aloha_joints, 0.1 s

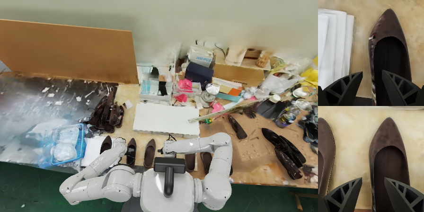R joints -21 -66 -22 -109 140 -6 -70, 287 -9 83, 21 1 -98, 4 -100 0, 37. L joints 110 -27 -76 -120 -107 42 57, 277 311 74, 20 2 -98, 11 -99 0, 42. Camera -88 36 1347, 53 3 -84, 8 -100 1
[1.913, -0.476, -1.328, -2.092, -1.868, 0.738, 1.002, 0.46, -0.362, -1.147, -0.390, -1.904, 2.448, -0.102, -1.225, 0.41]

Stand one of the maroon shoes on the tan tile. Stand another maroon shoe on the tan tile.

[1.885, -0.510, -1.292, -2.065, -1.845, 0.732, 1.008, 0.44, -0.371, -1.173, -0.423, -1.868, 2.437, -0.112, -1.201, 0.38]
